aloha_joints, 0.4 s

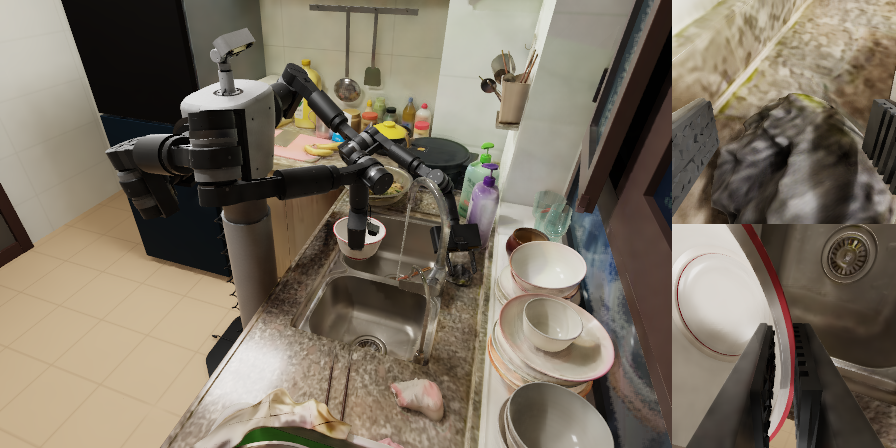R joints 17 69 -19 -79 117 74 39, 495 -207 161, -5 20 -98, 22 -95 -20, 8. L joints -149 -110 129 -24 -66 38 54, 784 -62 37, 37 -75 -55, -90 -44 -1, 66. Camera 746 -1068 842, -28 78 -56, 94 34 0
[-2.593, -1.928, 2.244, -0.419, -1.151, 0.657, 0.945, 0.82, 0.297, 1.210, -0.333, -1.370, 2.050, 1.283, 0.679, 0.10]

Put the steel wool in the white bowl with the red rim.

[-2.625, -1.963, 2.173, -0.304, -1.182, 0.641, 1.053, 0.80, 0.297, 1.210, -0.333, -1.370, 2.050, 1.283, 0.679, 0.00]
